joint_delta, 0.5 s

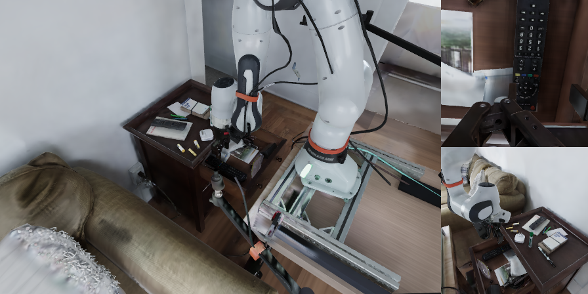R joints 6 27 -1 -155 -22 183 23, 361 71 267, -1 1 -100, -7 100 1, 62. Camera -69 681 1090, 40 -56 -73, -81 -59 0

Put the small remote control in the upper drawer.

R261337747618625214279501
